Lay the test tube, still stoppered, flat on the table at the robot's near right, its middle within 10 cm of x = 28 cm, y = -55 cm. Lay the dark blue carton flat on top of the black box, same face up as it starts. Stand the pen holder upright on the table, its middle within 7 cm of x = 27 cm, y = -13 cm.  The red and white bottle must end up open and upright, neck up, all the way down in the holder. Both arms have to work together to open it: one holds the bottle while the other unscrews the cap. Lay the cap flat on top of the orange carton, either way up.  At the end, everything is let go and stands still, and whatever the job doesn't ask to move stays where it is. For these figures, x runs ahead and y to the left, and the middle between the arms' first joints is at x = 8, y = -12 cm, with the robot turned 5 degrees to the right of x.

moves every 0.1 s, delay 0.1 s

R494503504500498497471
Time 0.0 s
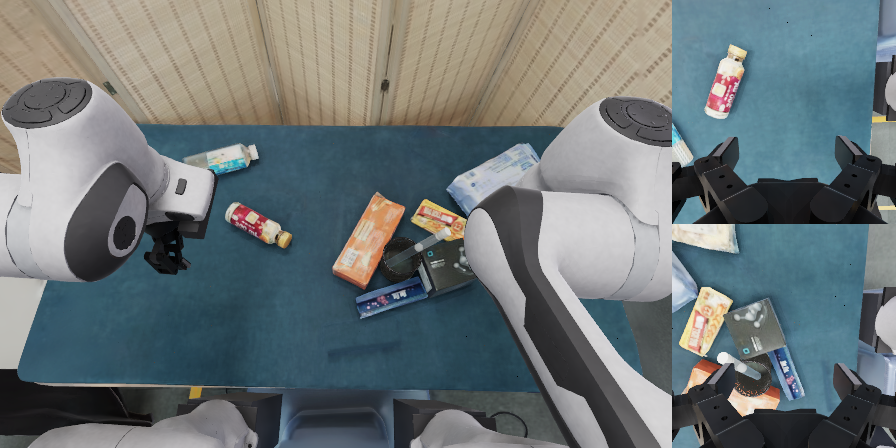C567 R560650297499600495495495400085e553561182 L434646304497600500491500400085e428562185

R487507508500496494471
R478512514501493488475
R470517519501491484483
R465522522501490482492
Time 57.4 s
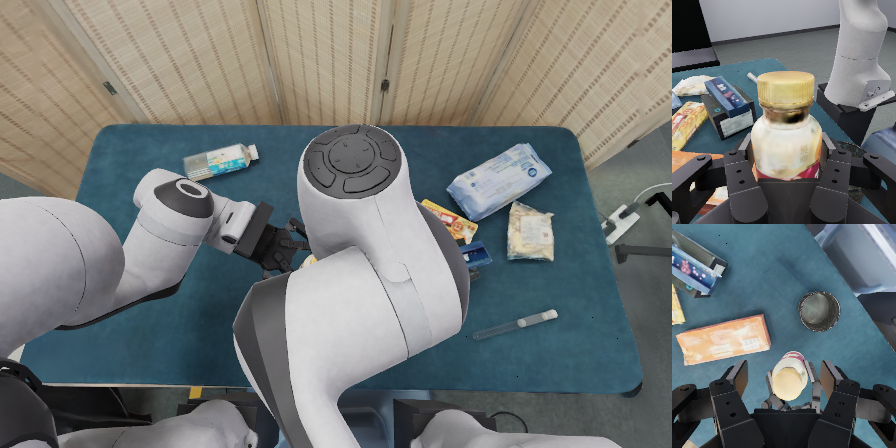C567 R498640288500600503432502427064e552562179 L490669295586539468464502407053e431555236

R487497498496509500500 L509492486494499489490
R488498498496508500500 L508492487494499490490
R488498497496507500500 L508492487494499490490
R488498497496507500500 L507494488495499491490
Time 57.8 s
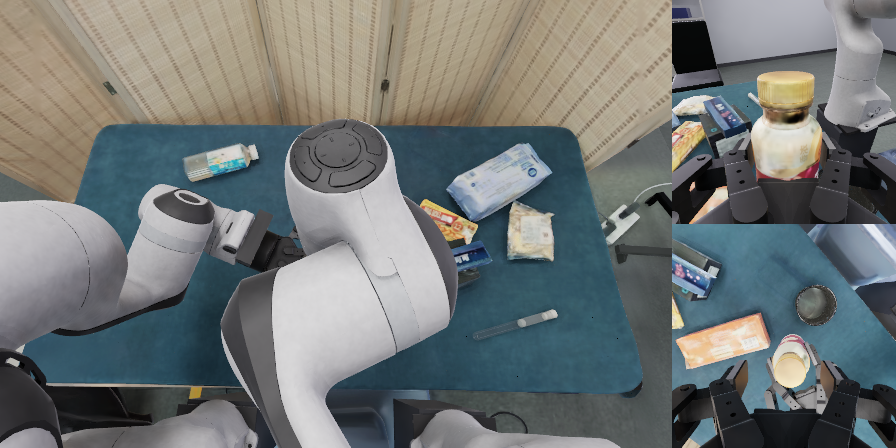C567 R497640288500600503428502431064e551562181 L492667292590530468466502406053e431555237

R488498497496507500500 L507494488495499491490
R488498497496506500500 L506494488495499491490
R488498498496506500500 L506494488495499491490
R489498497496506500500 L505495489495500492490
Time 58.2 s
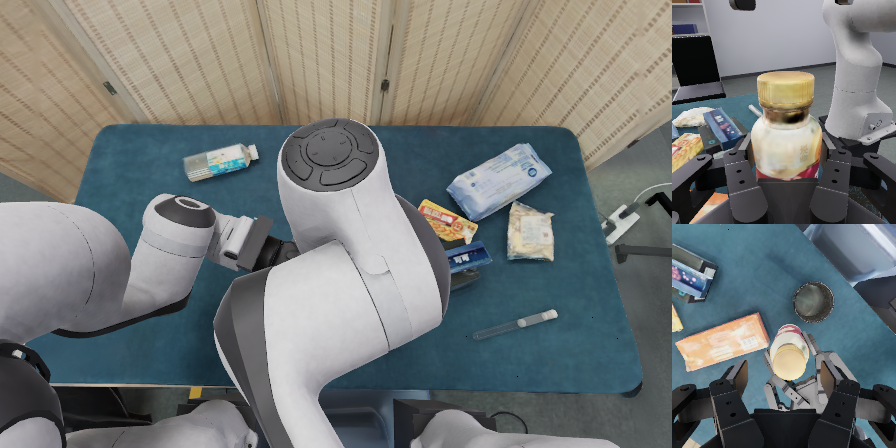C567 R495640289500600502426501433064e550562181 L494666290592524468467502406053e431555239

R490498497497505500500 L504496491495500494490
R492498497497504500500 L502497493496500496490
R492498497497503500500 L501498495497500497490
R493498497497503500500 L501497495497500497490
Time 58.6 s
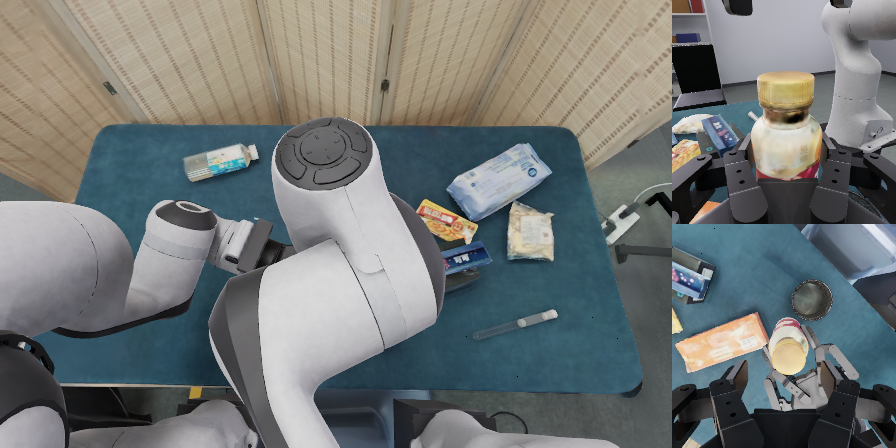C567 R494640289500600502424501435064e549561182 L495666289593521468467502406053e431555240

R493498497497503500500 L501497495497500497490
R494498498497502500500 L501498494497500498490
R496499499 L500499495497501498490
R498499499 L501500496
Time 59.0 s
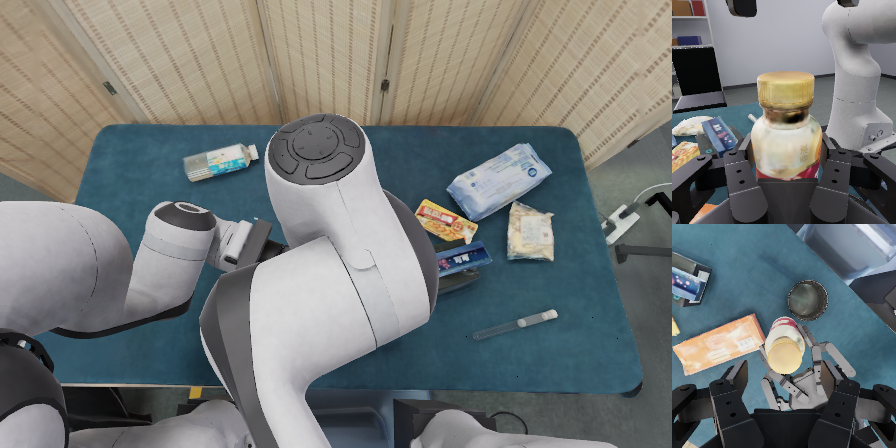C567 R493640288500600500423500436064e548561182 L495665288593519468467501405053e431555240

L501500498
hold
hold
hold
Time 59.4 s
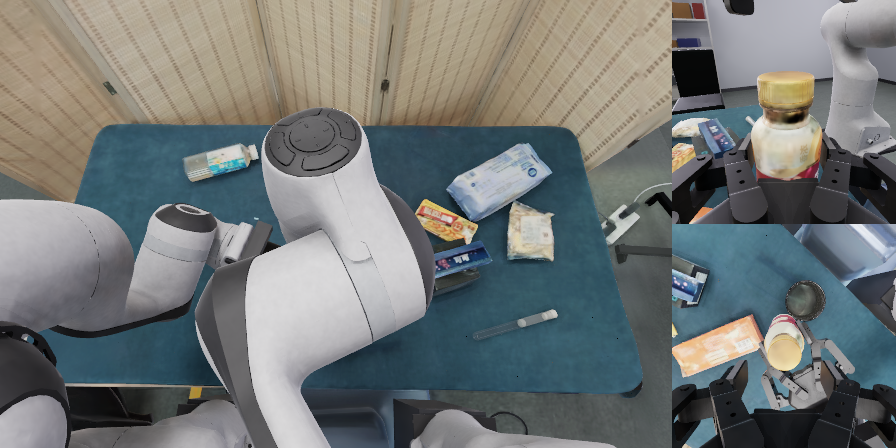C567 R493640288500600499423499436064e547561183 L495665287593517467467500406053e431556241

hold
hold
hold
hold
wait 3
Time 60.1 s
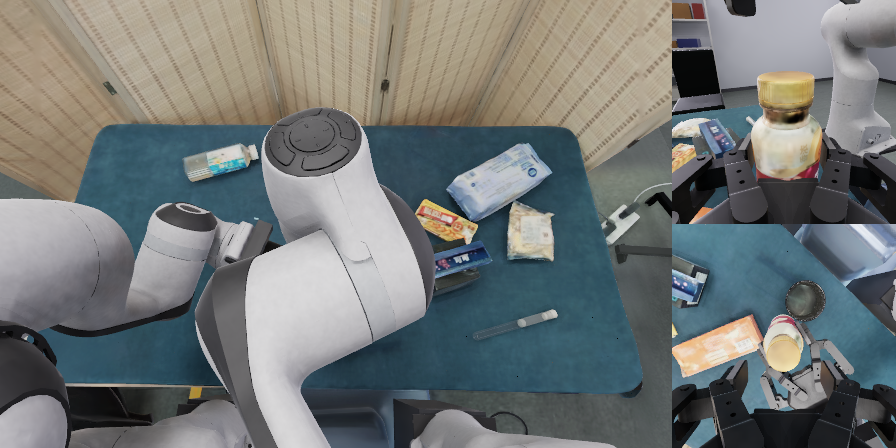C567 R493640288500600499423499436064e547561183 L495665288593518468467501406053e431556241

hold
R500509500500500500494
R500517500500500500494
R500521500
R499524501
R499522502
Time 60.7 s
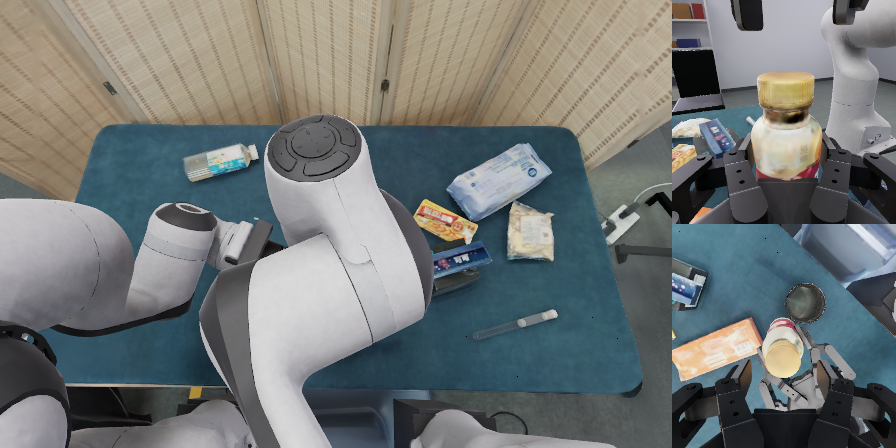C567 R493644287500600498423499437058e547561183 L495665288593518467467501406053e431556241

R498520503
R498517503
R497516503
R497515503
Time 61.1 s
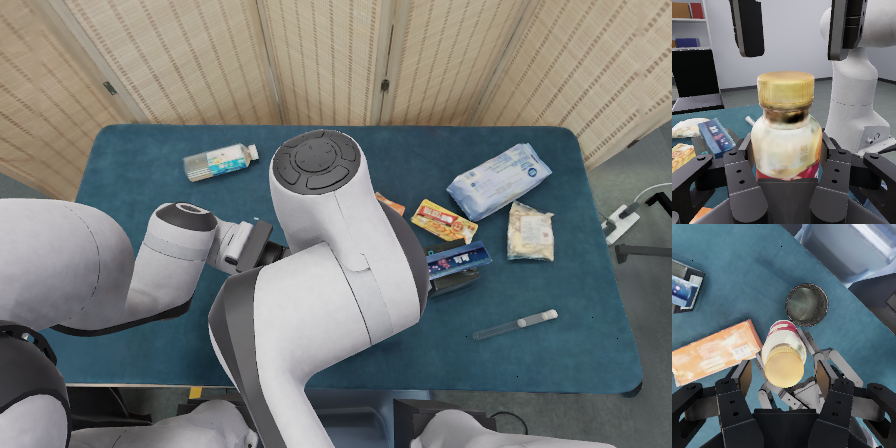C567 R493647287501600498423499437058e547561184 L495665287593518467466501406053e431556241

R497516503
R497513503
R497511503
R497508503
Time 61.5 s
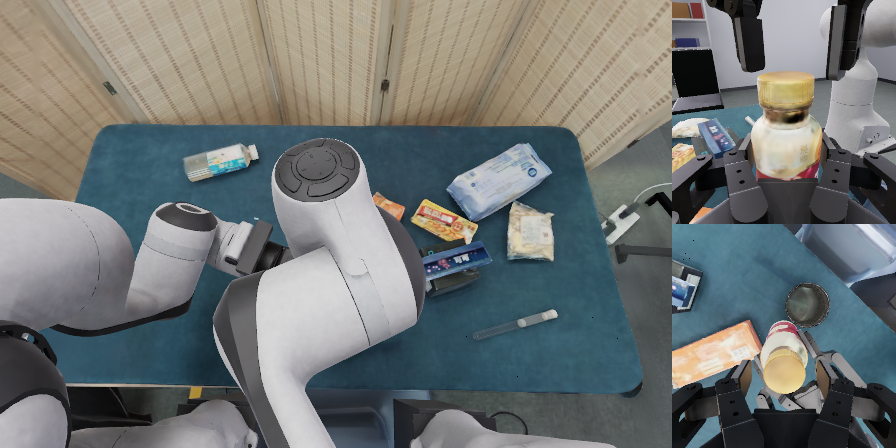C567 R493649287501600498423499437058e547561184 L495665287593518467466501406053e431556241

R497506503
R497506503
R497505503
R498505502
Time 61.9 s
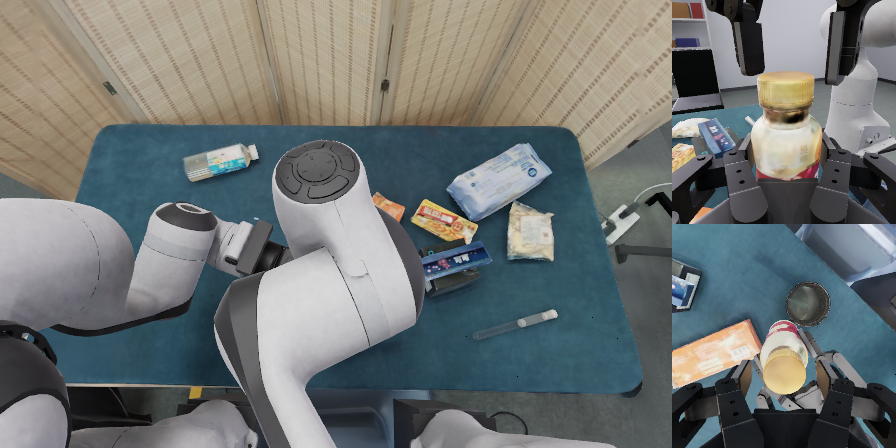C567 R493650287500600499423499437058e547560184 L495665287593518467466500406053e431556241

R499504501
R499502500
hold
hold
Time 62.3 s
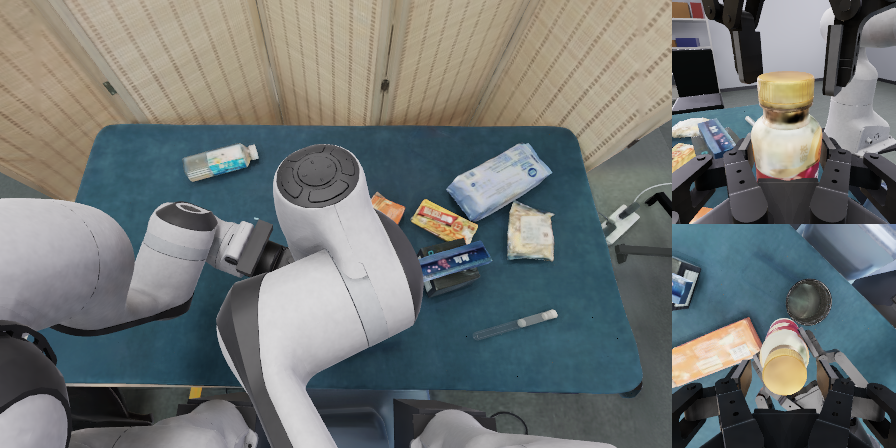C567 R493651288500600499423499437058e547560185 L495665287593518467466500406053e431556241

hold
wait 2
R500499500500500500460
R500499500500500500460
R500499500500499500460
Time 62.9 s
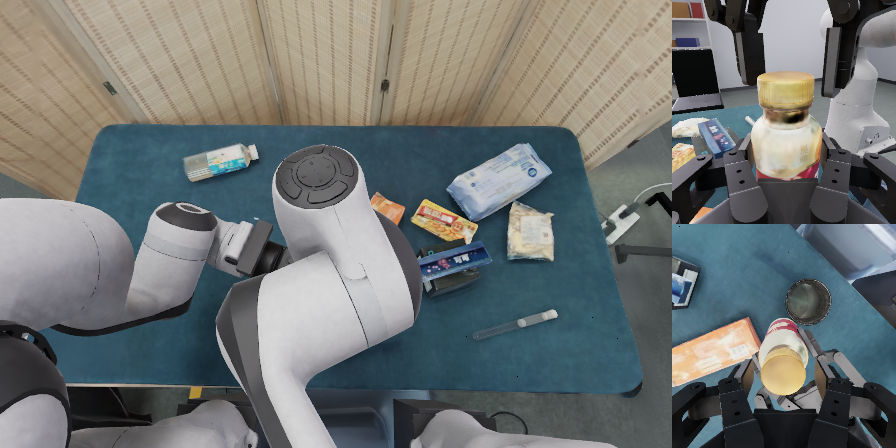C567 R493651288500600499423499436046e547560185 L495665287593518467466500406053e431556241

R500499500500499500460
R500499500500476500463
R500499500500453500464
R500499500500435500464
